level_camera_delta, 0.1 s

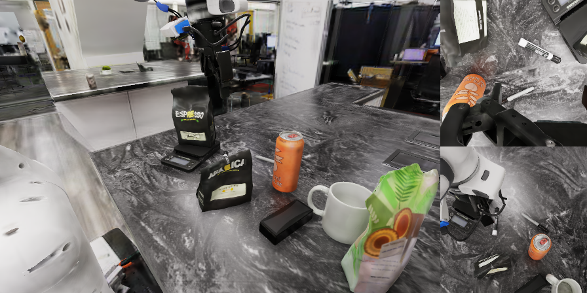R -9 139 567, 10 99 4, -36 0 93, 85. Camera 382, -1 46 89, 100 3 0

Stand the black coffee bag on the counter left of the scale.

R473487542502518506500
